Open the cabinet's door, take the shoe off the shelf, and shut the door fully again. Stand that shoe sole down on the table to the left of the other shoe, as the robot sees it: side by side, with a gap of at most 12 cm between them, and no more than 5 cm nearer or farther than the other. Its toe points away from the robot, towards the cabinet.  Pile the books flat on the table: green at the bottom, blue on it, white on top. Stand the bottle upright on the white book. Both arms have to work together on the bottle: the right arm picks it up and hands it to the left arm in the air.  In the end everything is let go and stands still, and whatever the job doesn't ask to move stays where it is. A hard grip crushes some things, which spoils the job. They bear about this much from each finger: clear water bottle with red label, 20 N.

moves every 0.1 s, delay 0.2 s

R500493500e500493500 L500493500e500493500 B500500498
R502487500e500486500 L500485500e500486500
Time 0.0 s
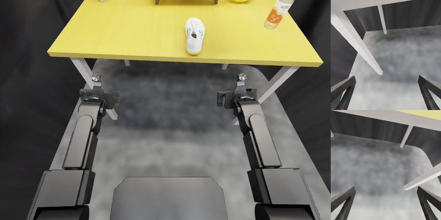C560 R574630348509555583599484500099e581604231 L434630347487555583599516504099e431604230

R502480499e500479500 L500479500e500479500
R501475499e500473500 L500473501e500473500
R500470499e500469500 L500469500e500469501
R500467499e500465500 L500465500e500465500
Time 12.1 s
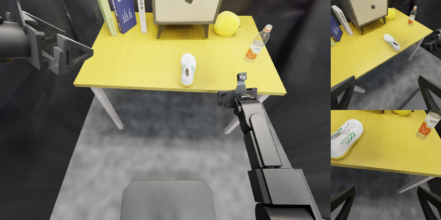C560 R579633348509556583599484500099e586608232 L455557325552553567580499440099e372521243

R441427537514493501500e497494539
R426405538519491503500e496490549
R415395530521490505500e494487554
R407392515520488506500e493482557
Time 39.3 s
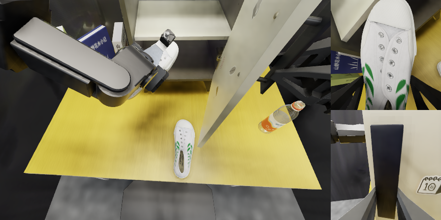C560 R540539293401499516516500599028e646531238 L487585333504570572577544453073e427517309

L488569453496490490490
L488568456493487491490
L491567461487482496490
L493564461481479501490
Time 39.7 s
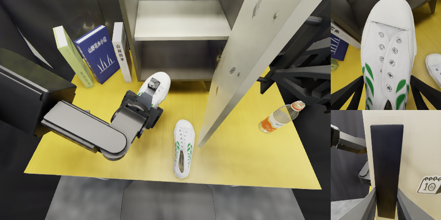C560 R540539293401499516516500599028e646531238 L484610317508568573588529463073e422552300

L502554467479480503490
L508544472479482503490
L508536482485487503490
L504534487490491503490
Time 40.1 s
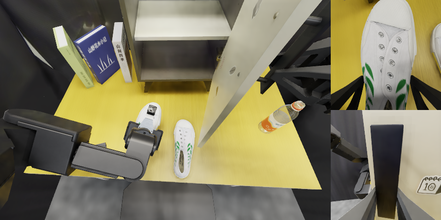C560 R540539293401499516516500599028e646531238 L482634301490586550596522481073e423577285

L501533488492495502490
L501531489496498500490e498527465
L499528490497498500490e497525463
L498528491498497500490
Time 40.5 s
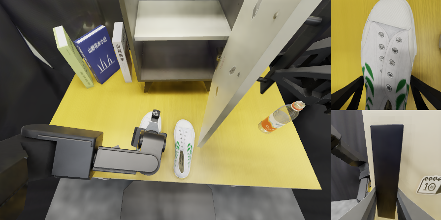C560 R540539293401499516516500599028e646531238 L484645300483590539597523488073e428585279

L499518493
L501508491
L503502492
L504502492
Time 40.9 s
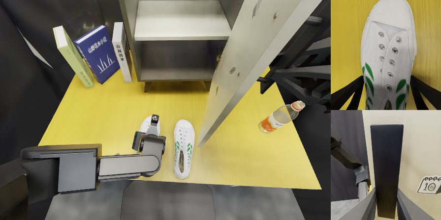C560 R540539293401499516516500599028e646531238 L482653300482591538597524490073e427591270

L504502492
L504502493
L503502493
L502501495
L501499498
hold
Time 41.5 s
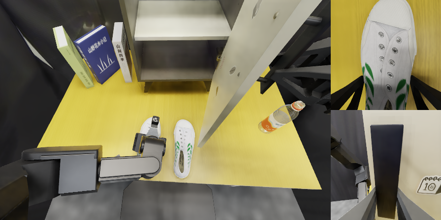C560 R540539293401499516516500599028e646531238 L483653298482591537597523490073e427592269

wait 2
L501502500
L501505500
L500505499
L500500500500500500490
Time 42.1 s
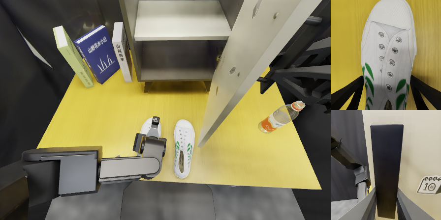C560 R540539293401499516516500599028e646531238 L483653298483591538597523490073e427592269

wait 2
L499499499
L498498498
L498497499
L498497499
L499498499
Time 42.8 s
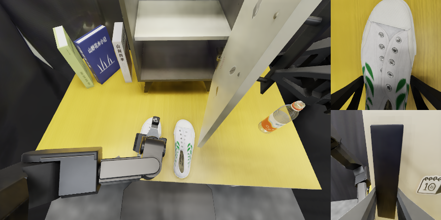C560 R540539293401499516516500599028e646531238 L483654298483591538597522490073e427592268

L499499499
L499499499
L499497498500501500529
L500494497500501500529
L501485497504501499525
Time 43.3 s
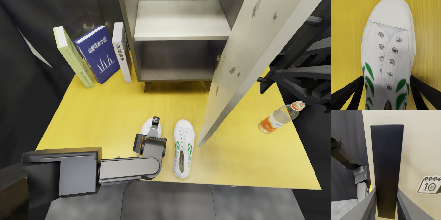C560 R540539293401499516516500599028e646531238 L484653297483591538597522490073e427592268

L500477499508501499507e495499498
R487499505500504501490 L496471502510505497492e484497492
R474499509500508501490 L491473500509506495492
R460497514501510502490 L470493511501505496480
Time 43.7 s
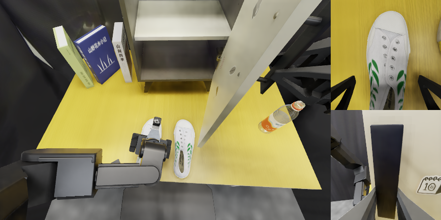C560 R539539293402500518518500598028e646533239 L485646297486588546597522488098e425591268

R453497518501512502490 L458512525493505497485
R451497524501513502490 L441497537500498501492
R452497527500513502490 L435478538506494504500e456471492
R454497531500513501490 L441469535508496505500
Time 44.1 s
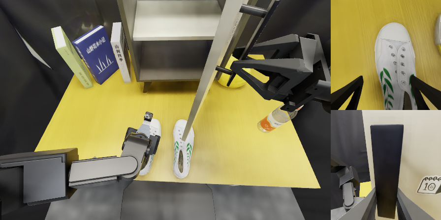C560 R524539298406500534534500594028e638549250 L476644302497588547596515478075e411586263

R456497534500512501490 L445465536508496503500
R458497539500513501490 L445464539509496503500
R459498543500514501490 L442463539510496504500
R461498547500514501490 L442465537509496504500
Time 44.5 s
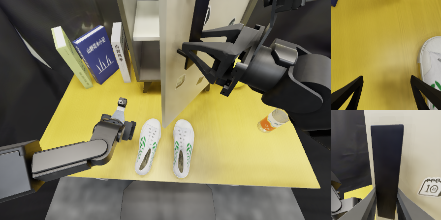C560 R507539309415500553553500585028e617570269 L453635314490584554596522484075e396575260

R464499549500514501490 L441464537509496504500
R468499553499515500490 L441464537509495505500
R470499555499516499490 L439464538508495505500
R474499558500516499490 L437466538508494505500
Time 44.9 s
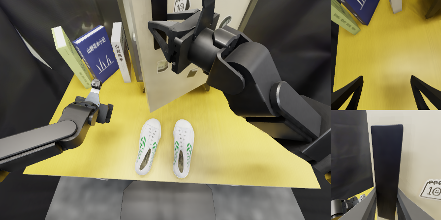C560 R493539324426499568568500574028e594577283 L433623326485576563595528489075e384562256

R476500562500516500490 L432464539509493505500
R482500559499516500490 L436466541505490502500
R486500555499515499490 L438464544503487500500
R491500545499512499490 L446461552501483494500
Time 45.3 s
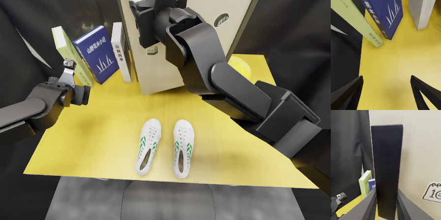C560 R483539342441499581581501559028e576577292 L413611339480570568595532495075e378551254

R493500536499510499490 L450461554498479491500
R496499530499508500490 L461462558496476487500
R497499528499508500490 L475468556493476482500
R498499519499506500539 L479472551492477483500
